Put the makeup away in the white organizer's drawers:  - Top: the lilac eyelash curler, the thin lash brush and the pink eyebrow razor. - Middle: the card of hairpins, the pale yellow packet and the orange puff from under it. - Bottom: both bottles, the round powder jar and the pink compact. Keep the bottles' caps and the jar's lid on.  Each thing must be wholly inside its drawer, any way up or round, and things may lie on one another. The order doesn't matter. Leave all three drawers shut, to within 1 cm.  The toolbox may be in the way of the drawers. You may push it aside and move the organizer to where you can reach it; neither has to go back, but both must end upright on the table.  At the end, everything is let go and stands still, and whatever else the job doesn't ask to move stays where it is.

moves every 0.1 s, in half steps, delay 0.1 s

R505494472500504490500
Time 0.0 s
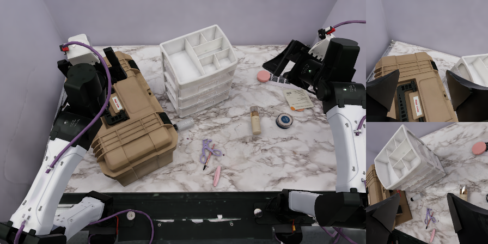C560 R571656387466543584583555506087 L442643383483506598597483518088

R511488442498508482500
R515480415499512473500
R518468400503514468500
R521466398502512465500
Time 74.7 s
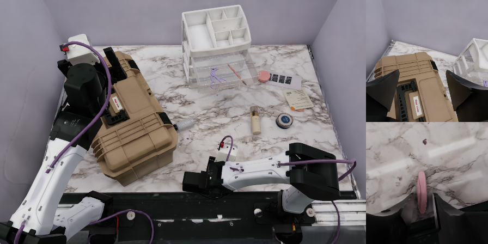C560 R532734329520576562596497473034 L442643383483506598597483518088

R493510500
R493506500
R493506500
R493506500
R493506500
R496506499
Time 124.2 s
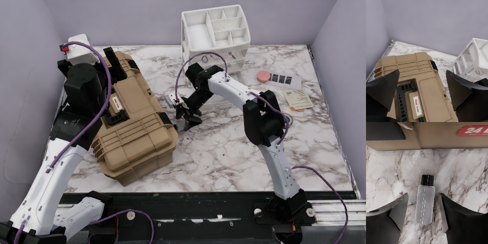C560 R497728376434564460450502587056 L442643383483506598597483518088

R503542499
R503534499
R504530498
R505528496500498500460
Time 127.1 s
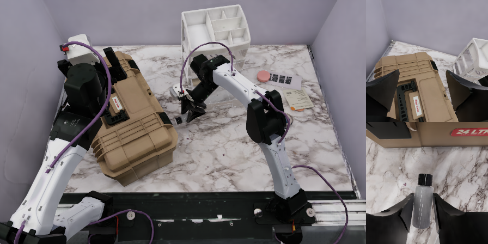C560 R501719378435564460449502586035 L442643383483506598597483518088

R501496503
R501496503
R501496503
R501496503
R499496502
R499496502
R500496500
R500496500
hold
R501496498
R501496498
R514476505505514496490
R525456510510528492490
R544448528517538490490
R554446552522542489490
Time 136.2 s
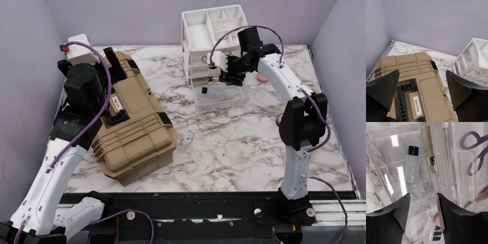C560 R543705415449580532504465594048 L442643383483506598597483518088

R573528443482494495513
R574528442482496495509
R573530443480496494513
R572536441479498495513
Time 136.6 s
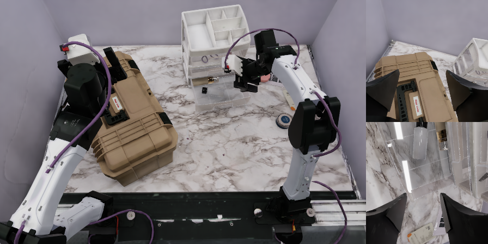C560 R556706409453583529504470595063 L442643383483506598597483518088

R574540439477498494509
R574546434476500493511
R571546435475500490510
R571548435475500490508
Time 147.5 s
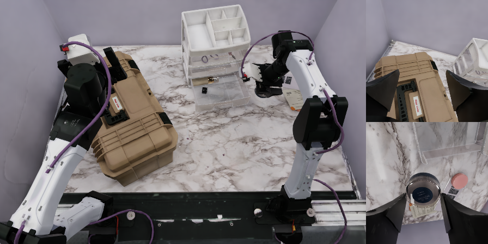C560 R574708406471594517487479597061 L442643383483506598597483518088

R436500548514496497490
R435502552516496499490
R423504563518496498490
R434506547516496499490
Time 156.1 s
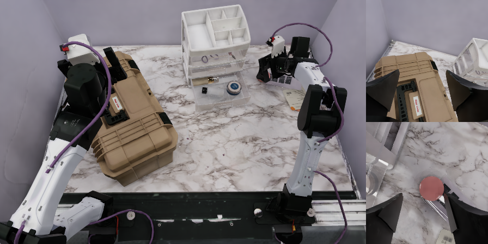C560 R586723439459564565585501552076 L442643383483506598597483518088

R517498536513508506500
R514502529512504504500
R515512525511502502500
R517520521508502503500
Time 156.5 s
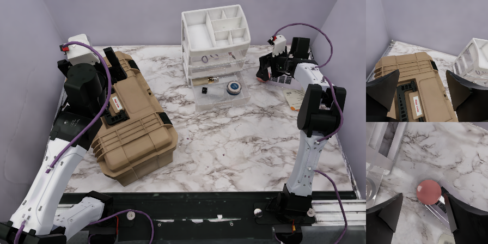C560 R587722442460562568586501550076 L442643383483506598597483518088

R515526517508502503500
R514524515505502503500
R514518512505502503500
R514516512
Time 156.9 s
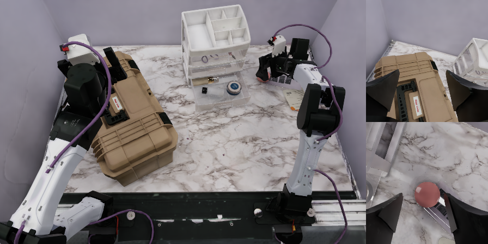C560 R587724443460561568587501550076 L442643383483506598597483518088

R512514511
R512514511
R510514507
R508512503
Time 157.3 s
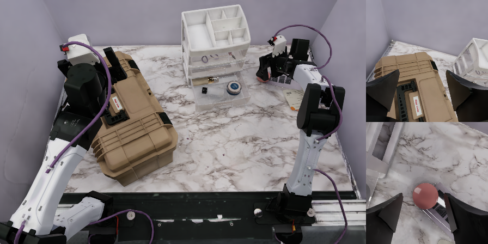C560 R588725444460560570587500549076 L442643383483506598597483518088

R502504501
R496498502
R496496502
hold
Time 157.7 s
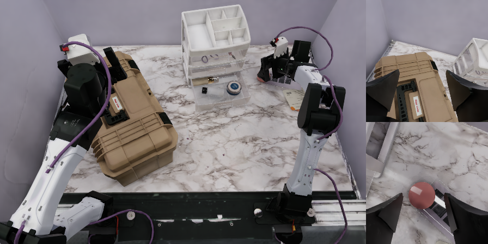C560 R589726444460559570587501549076 L442643383483506598597483518088

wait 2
R497512498
R496522495
R495530494
R495532494
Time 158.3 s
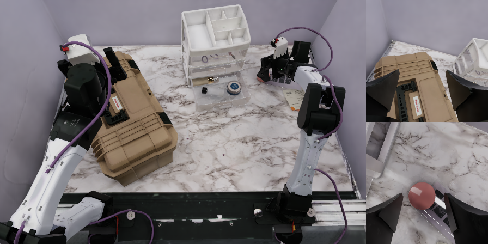C560 R589727444460559570587501549076 L442643383483506598597483518088

R495524497
R496518499
R496518499
R496520502
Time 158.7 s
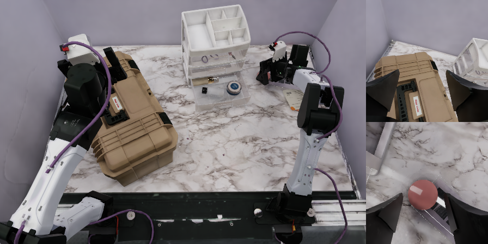C560 R589730443460559570587501549076 L442643383483506598597483518088

R496520499
R496518499
R495514497
R496508499
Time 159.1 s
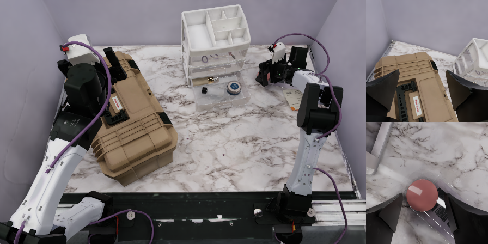C560 R589732443460559570587501549076 L442643383483506598597483518088

R496508499
R496506499
R496506499
R496506499
R497506498
R497504498
R497504498
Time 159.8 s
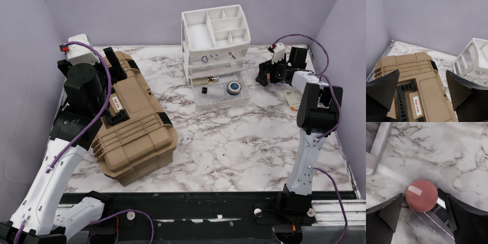C560 R589733443460559570587501549076 L442643383483506598597483518088

R496502499
R496502499
hold
hold
hold
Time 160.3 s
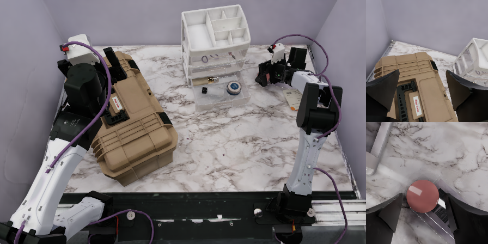C560 R588733443460559570587501549076 L442643383483506598597483518088

hold
hold
hold
R503502499498500499460
R503502499498500499460
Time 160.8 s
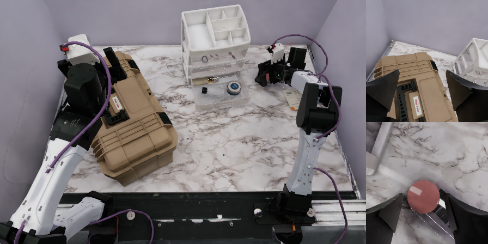C560 R588733443460559570587501549070 L442643383483506598597483518088

R501502498500500500460
R501500498500500500460
R501500498500500500460
R501500498500500500460
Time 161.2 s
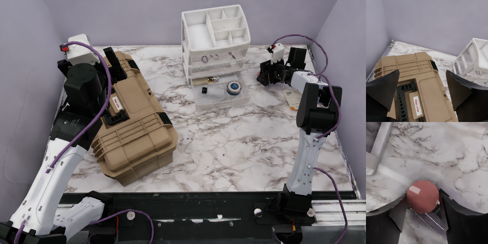C560 R588733443460559570587501549056 L442643383483506598597483518088

R501492498
R501484498
R505462493
R507440490
R511410481
R516380472
R518384481
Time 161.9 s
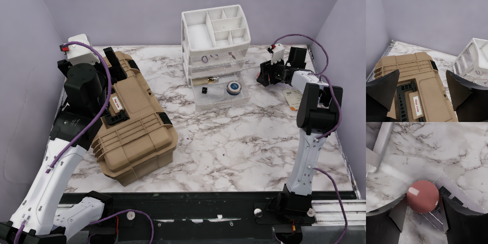C560 R588733441460561568587503549056 L442643383483506598597483518088

R518392495511500498490
R514414507514498497490
R515432510512498496490
R514436512514498497490
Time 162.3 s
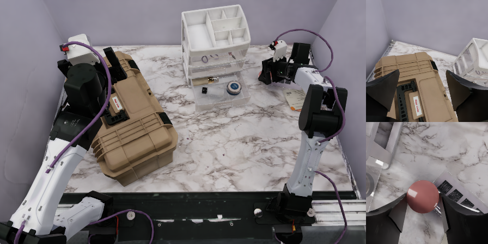C560 R588726438459563566587505549056 L442643383483506598597483518088

R516434516514498497490
R513436516517498497490
R508444513514498497490
R498464506510498500490
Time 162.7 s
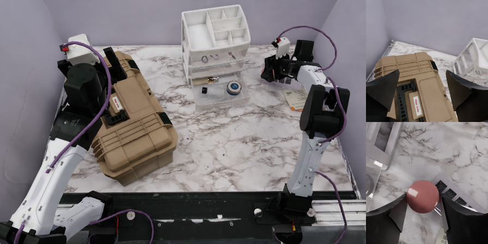C560 R590721439461561569588502548056 L442643383483506598597483518088

R495488504
R494508501
R496514499
R497514501
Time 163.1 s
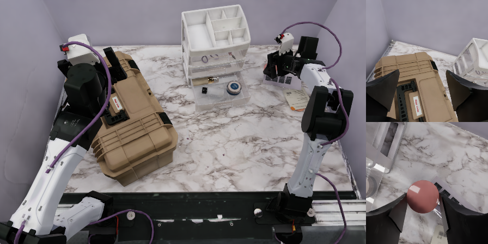C560 R591717439461559571587500548056 L442643383483506598597483518088

R497514501
R497514501
R497516501
R498516499
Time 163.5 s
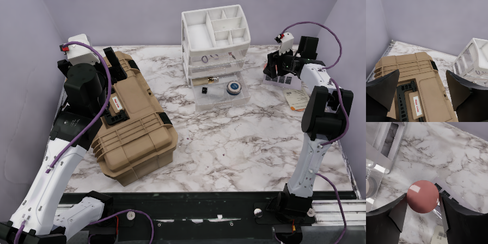C560 R591716440460558571587500549056 L442643383483506598597483518088

R498518496
R498518496
R498518496
R498518496
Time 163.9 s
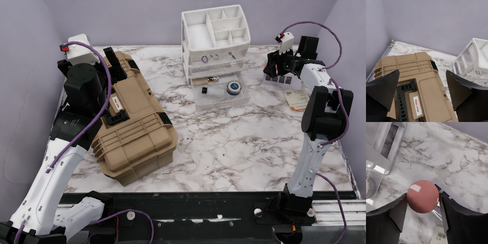C560 R591716440461557572587499549056 L442643383483506598597483518088

R496518495
R498516496
R498510496
hold
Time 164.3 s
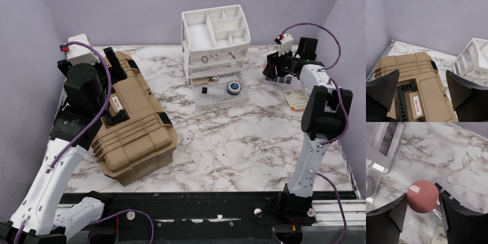C560 R591718440460559571587500549056 L442643383483506598597483518088

hold
hold
R473474476500514500490
R446450451501528498490
R432432436504540498490
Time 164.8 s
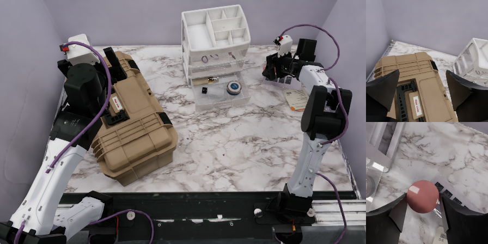C560 R588723435462562568589504546056 L442643383483506598597483518088

R436392449515548496490
R468382483525546495490
R485404487522552496490
R486434478517558497490
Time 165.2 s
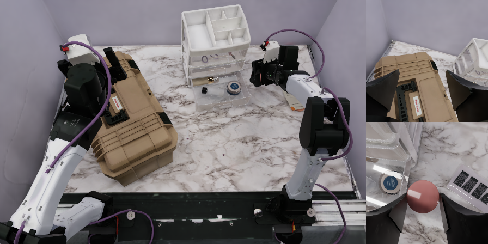C560 R575712427474560575594500533056 L442643383483506598597483518088

R473458469511564498490
R461456468511566498490
R460452487517568500490
R467454499519572501490
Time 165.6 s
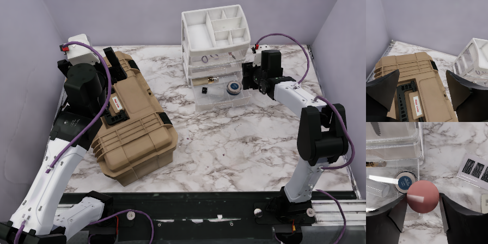C560 R566713421489562578599498515056 L442643383483506598597483518088

R469464510519574501490
R465474519517574500490
R468490532516574501490
R476504535514574500490
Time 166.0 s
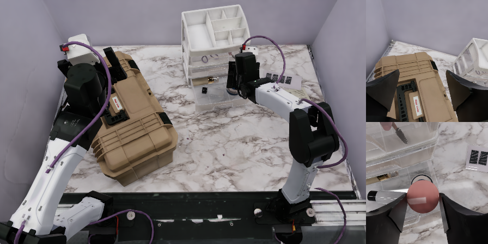C560 R554711421509558581599498490056 L442643383483506598597483518088

R504502522511560498490
R524508511509546497490
R535506505508532496490
R532504507509524497490
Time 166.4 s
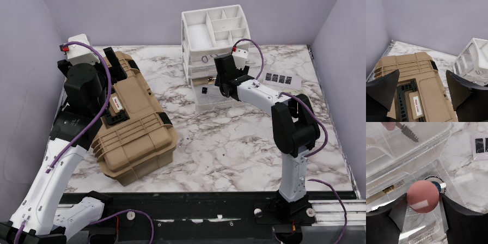C560 R549717424525557578595499470056 L442643383483506598597483518088

R527508506508518496490
R525514505506514495490
R524514504506514495490
R523512506506512495490
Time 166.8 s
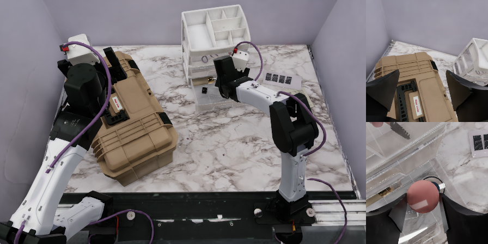C560 R550719424528556578594499467056 L442643383483506598597483518088

R523508506506512495490
R523508506506512495490
R523508506506512495490
R524506504506512495490
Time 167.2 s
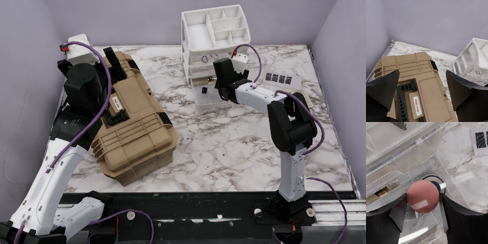C560 R550722424528556578594500467056 L442643383483506598597483518088

R524504504506512495490
R524498504506512495514
R523494506506512495510
R524492504506512495509
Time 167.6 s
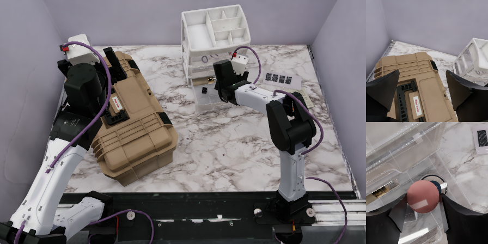C560 R550723424528556578594500467067 L442643383483506598597483518088

R525494503503512495500
R522496500503512495500
R517498500502508497500
R513500499501506498500
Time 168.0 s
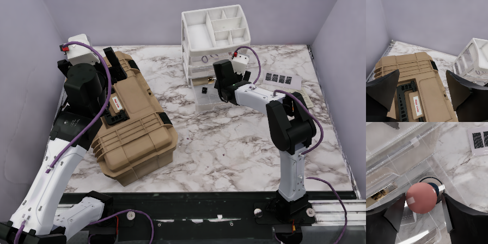C560 R552723424531554578593499464065 L442643383483506598597483518088

R509502501
hold
hold
hold
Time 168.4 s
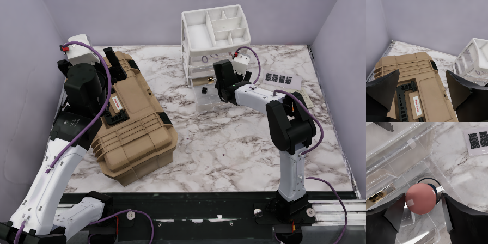C560 R552722424533553578592499462065 L442643383483506598597483518088

R498494499
R498484499
R498458499
R498430499
R495418494511486502500
R491406489523474506500
R484406463532462507500
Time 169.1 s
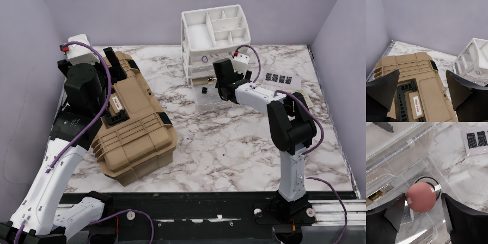C560 R553720422532554578593498464065 L442643383483506598597483518088

R476410447536454508500
R463414441539452507492
R459418440537452506492
R450422442535454505495
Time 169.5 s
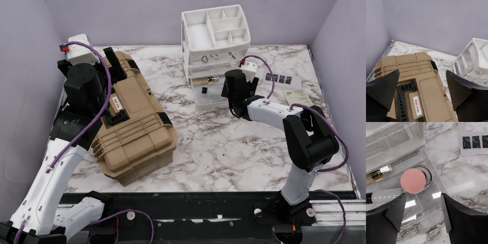C560 R555715410518545587598502478058 L442643383483506598597483518088

R444440437532454503500
R444456433530454502500
R448474428527456499500
R449498443524458497500
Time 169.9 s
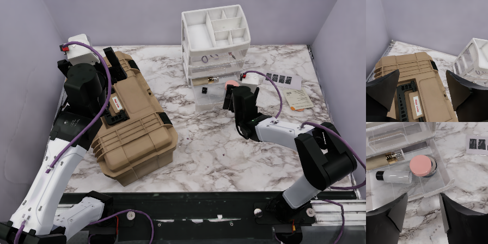C560 R552714399505538592600503493058 L442643383483506598597483518088

R448514462523462499500
R450524478523464499500
R450534499518466498500
R449536518514466497500
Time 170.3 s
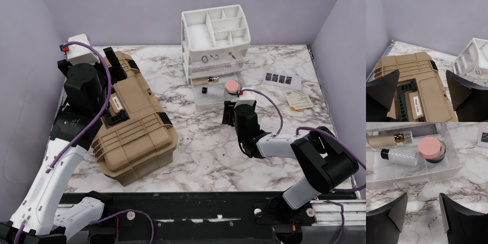C560 R549724391493535593600500507058 L442643383483506598597483518088

R450506541514472500500
R455482554515478503500
R459456564518484505500
R458446571520486506500
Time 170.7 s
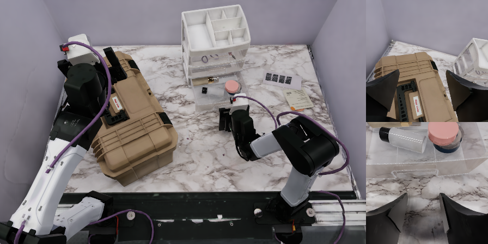C560 R545731394487536593599498514058 L442643383483506598597483518088

R459450574517488504500
R462458576511488502500
R462460580509488501500
R462464580507486500500
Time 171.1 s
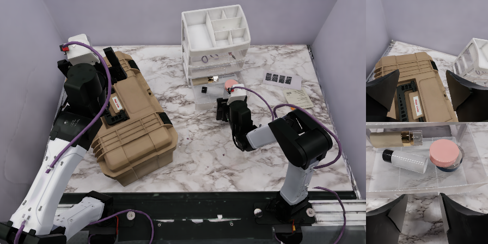C560 R543728403487532594599499514058 L442643383483506598597483518088

R463468582507488500500
R464472580507488500500
R464472580507488500500
R465472575507488500500
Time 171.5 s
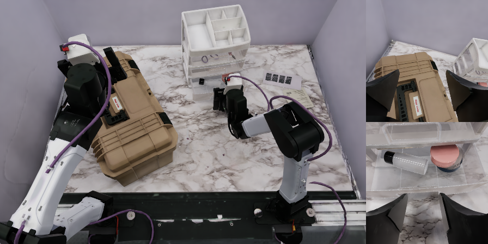C560 R541727414487532594599499514058 L442643383483506598597483518088

R469472556506488499500
R470472550506488499500
R472474544506488499500
R473474547506488499500
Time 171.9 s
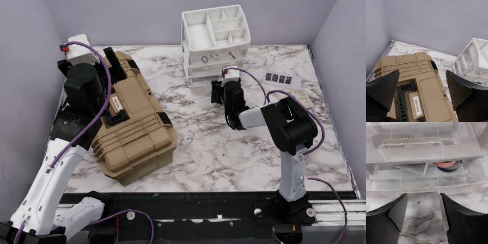C560 R539727423486532594599499515058 L442643383483506598597483518088

R473474542506488499500
R477472533506488499500
R478472529506488499500
R478472529507490500500
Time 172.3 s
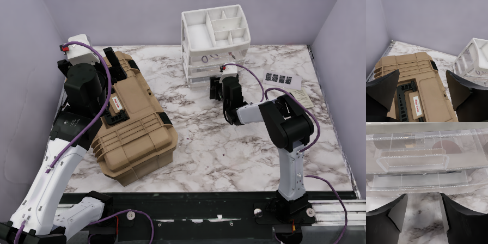C560 R538727426486532594599499515058 L442643383483506598597483517088

R477472530507490500500
R477472530507490500500
R480470530507490500500
R479470527507490500500
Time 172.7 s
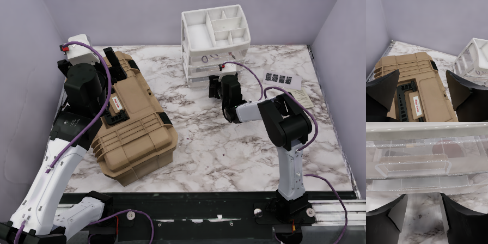C560 R537728429486532594599499515058 L442643383483506598597483517088

R480470525507490500500
R481470521507490500500
R481470516507490500500
R481470516507490500500
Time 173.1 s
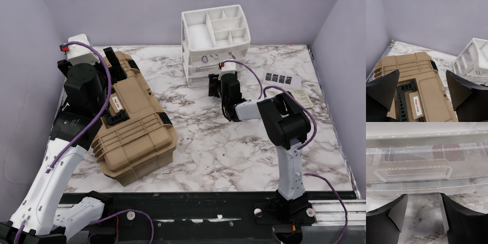C560 R537728430486532594599499515058 L442643383483506598597483517088

R481470516507490500500
R481470516507490500500
R484470513507490500500
R488476511507494500500
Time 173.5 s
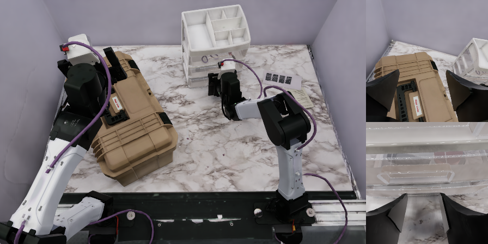C560 R535726431483531593598499518058 L442643383483506598597483517088

R492486504
R497490501
R499492502
R502492501
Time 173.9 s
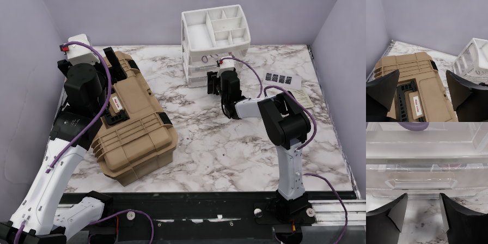C560 R535725432482530594598498520058 L442643383483506598597483517088

R502492501
R502492501
R502494501
R500494500
R500494500
R500494500
R502494501
R502494501
R502494501
R500494500
R500494500
R499494502
R500496500
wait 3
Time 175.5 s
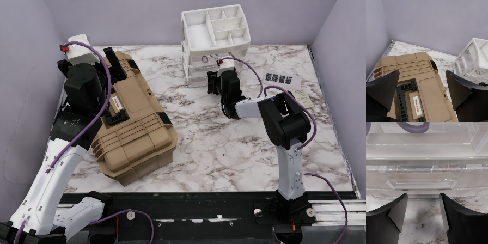C560 R535724432482529594598499520058 L442643383483506598597483517088

hold
hold
R502500489
R505500482
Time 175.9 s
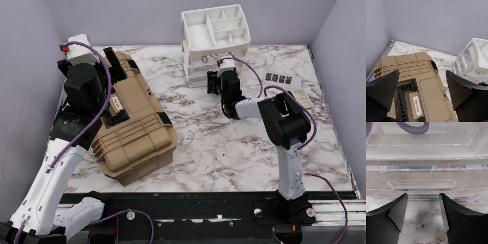C560 R535724432482529594598499519058 L442643383483506598597483517088

R508502464
R512506450
R516480434496500499486
R514454423498500499486
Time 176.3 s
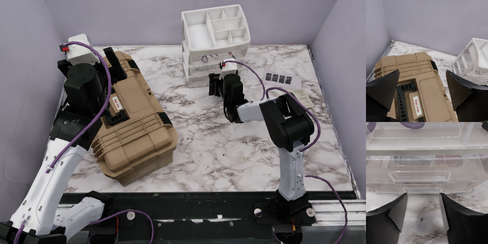C560 R536723428481527594598499519056 L442643383483506598597483517088

R508438435500500500486
R500436451501500498495
R493478478495500497500
R495528489484500491500
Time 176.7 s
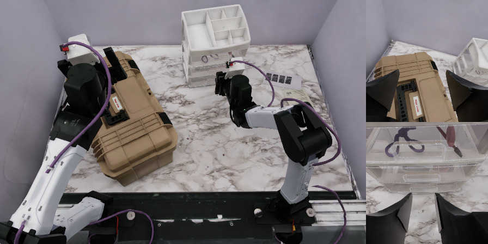C560 R538707421481518597598501520040 L442643383483506598597483517088

R496560499478500490500
R494560505478500490500
R492556512480500491500
R493554514481500492500
